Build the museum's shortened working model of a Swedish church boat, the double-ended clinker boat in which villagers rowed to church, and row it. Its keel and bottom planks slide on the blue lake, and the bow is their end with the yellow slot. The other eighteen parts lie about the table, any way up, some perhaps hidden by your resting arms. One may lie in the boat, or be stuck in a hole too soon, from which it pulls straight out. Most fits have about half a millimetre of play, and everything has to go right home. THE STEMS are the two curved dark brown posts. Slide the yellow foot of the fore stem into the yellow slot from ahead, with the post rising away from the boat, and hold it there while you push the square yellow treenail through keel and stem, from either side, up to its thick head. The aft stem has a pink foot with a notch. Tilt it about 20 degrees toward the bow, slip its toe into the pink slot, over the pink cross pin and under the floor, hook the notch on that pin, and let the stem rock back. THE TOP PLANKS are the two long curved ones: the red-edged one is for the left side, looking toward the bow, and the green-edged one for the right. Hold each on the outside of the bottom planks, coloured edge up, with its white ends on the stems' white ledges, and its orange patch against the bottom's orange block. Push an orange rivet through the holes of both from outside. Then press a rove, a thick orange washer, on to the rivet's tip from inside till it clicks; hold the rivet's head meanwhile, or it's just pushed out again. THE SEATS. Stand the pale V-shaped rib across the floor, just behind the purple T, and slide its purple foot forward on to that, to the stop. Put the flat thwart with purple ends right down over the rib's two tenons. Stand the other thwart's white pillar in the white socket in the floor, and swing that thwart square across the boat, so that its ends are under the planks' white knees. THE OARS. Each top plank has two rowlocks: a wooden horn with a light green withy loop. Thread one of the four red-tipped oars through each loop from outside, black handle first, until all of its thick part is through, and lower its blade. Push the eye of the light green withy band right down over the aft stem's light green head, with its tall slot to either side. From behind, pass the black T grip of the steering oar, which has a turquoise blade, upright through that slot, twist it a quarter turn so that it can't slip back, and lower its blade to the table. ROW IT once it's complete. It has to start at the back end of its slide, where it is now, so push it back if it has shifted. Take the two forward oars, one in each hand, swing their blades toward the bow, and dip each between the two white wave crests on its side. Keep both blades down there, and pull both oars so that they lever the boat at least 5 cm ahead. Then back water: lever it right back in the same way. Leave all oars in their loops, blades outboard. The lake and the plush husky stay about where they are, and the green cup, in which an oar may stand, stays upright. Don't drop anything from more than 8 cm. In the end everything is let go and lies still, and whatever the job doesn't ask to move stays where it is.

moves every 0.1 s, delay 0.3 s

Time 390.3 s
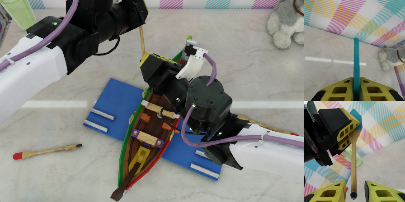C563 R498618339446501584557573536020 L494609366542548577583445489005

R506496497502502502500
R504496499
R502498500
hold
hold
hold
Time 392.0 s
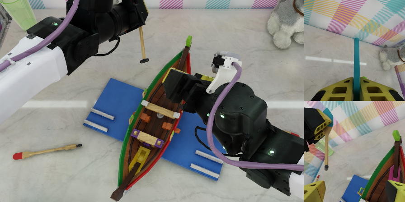C563 R517619327460527587580558519066 L494610366542549577583445490005

R568566467465501475500
R565565465464499479500
R562564465464498482500
R560563466464498486500
R556561468464498489500
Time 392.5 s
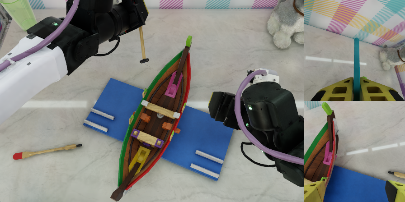C563 R548639319487565575596528493067 L494610366542549577583445490005

R552562470463499492500
R541559473464500496500
R532553475467501499500
R519541478473501501500
R510531483478501502500
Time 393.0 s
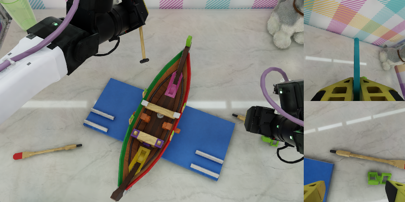C563 R574658313504588547598506479067 L494610366542549577583445490005

R502517487485501503500
R500509489489501503500
R499502492492501504500
R499502492492501504500
R499502492492501504500
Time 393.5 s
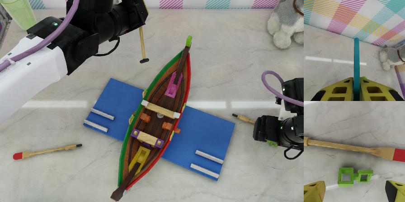C563 R582671309508596526597498476067 L494610366542549577583445490005

R498502492492501503500
R498502491493501502500
R499503490494501502500
R500503491495501501500
R500502494497501501500
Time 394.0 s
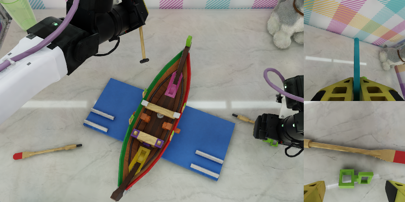C563 R582671310506597524597500476067 L494610366542549577583445490005

R500501498
hold
hold
hold
R500505506502500499500
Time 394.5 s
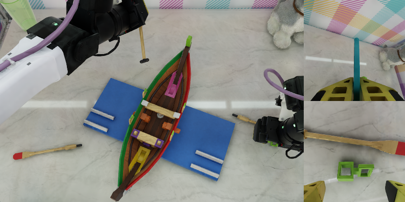C563 R582672307504598519597500476067 L494610366542549577583445490005

R500509509503500499500
R501512511504499499500
R500512512506499500500
R500512507505499500500
R501514501502500500500
R502515496499500499500
R502515495
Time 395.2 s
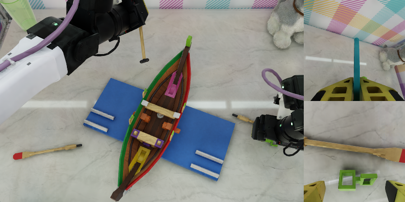C563 R581674310504598521597501476067 L494610366542549577583445490005

R501515494498500499500
R501512494
R501510495
R501508496
R501507496
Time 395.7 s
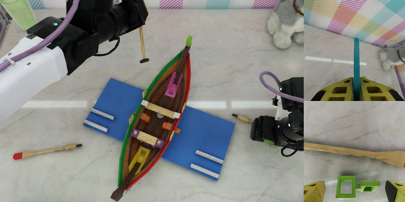C563 R582677310505598520597500476067 L494610366542548577583445489005

R501507496
R501508495
R501506496
R500504499
hold
hold
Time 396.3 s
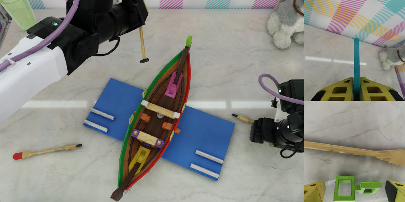C563 R582678309505598519597500476067 L494610366542548577583445489005

hold
hold
hold
hold
R500500499500499500460
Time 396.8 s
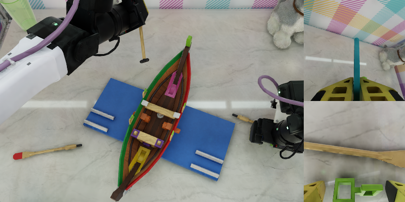C563 R582679309505598520597500476067 L494610366542548577583445489005

R500500499500499500460
R500500499500500500460
R500499499500500500460
R500499499500500500460
R500499499500500500460
hold
